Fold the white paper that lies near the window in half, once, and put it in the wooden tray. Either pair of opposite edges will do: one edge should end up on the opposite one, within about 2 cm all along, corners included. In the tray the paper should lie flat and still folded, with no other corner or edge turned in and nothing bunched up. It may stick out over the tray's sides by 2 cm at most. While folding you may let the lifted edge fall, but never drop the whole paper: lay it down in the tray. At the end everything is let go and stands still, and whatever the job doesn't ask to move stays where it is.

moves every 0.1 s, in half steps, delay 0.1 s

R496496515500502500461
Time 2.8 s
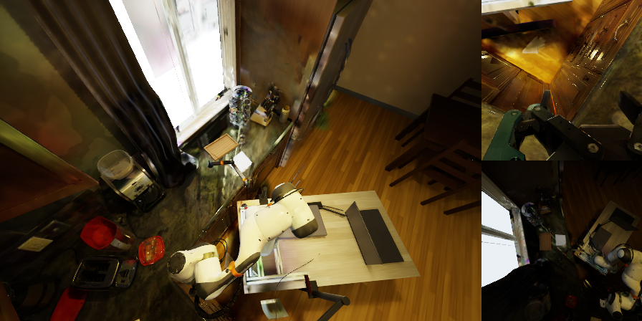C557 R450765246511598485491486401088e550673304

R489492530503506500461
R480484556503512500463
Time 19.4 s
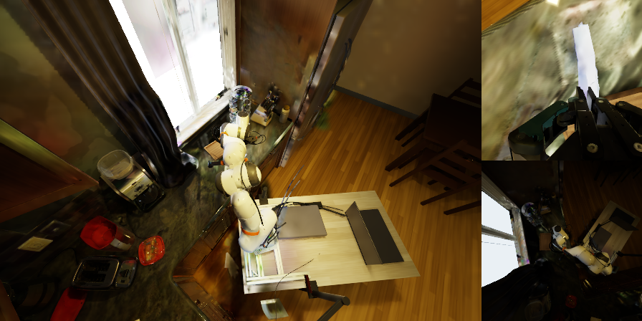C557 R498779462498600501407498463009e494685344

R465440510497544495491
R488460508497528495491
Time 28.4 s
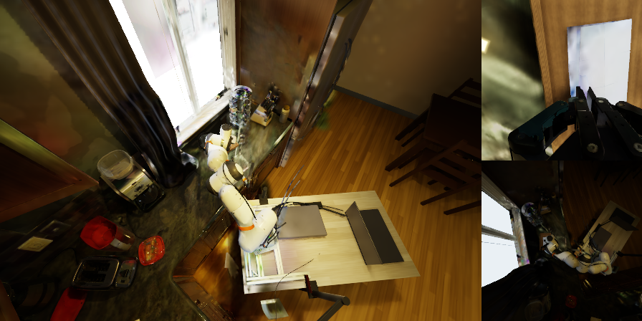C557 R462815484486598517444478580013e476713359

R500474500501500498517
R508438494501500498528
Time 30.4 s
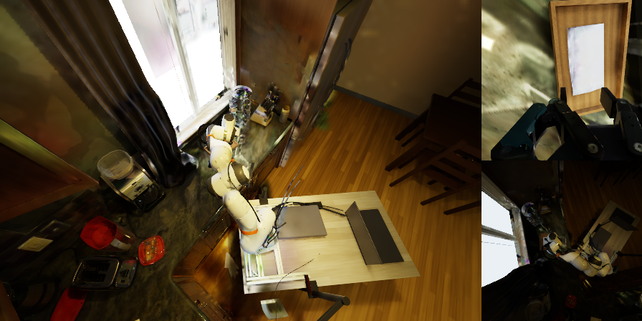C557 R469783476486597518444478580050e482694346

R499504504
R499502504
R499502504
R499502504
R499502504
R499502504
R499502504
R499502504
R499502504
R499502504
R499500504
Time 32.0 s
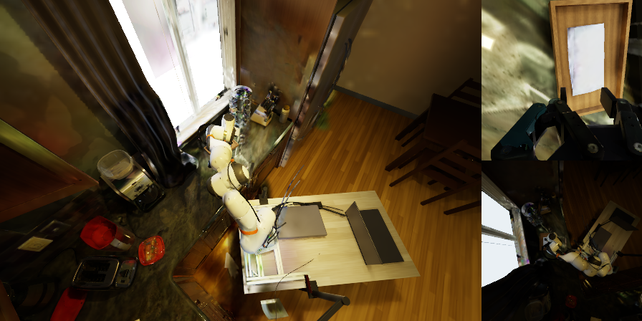C557 R469784476487598518443478579050e482694347

hold
hold
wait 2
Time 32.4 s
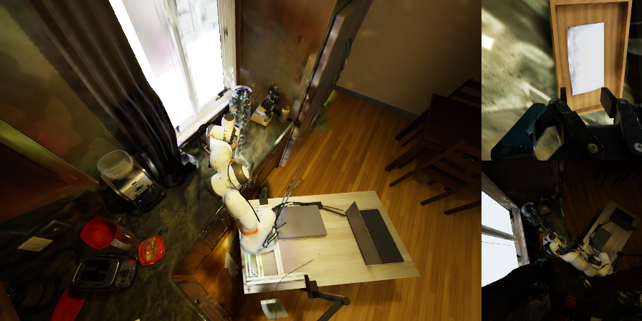C557 R469784476487597518444478579050e482694347

hold
hold
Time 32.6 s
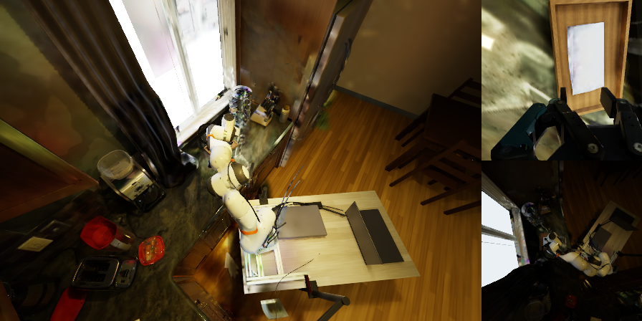C557 R469784476487597518444478580050e482694347

hold
hold
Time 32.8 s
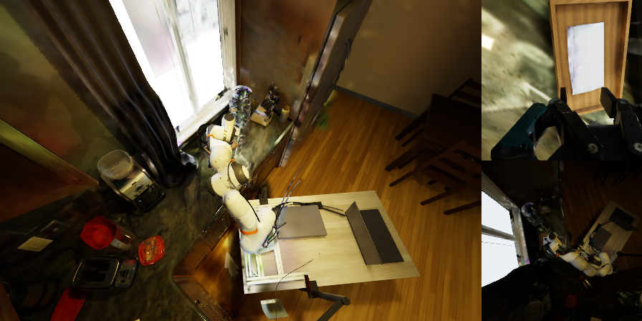C557 R469784476487597518444478579050e482694347

hold
hold
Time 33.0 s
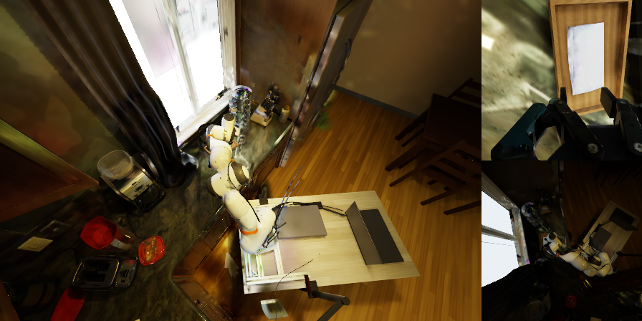C557 R469784476487597518444478579050e482694347

hold
hold
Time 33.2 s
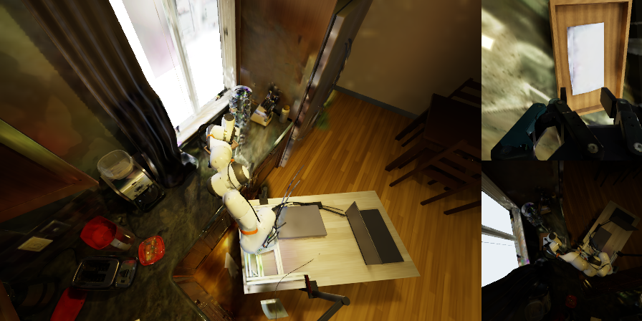C557 R469784476487598518444478579050e482694347

done
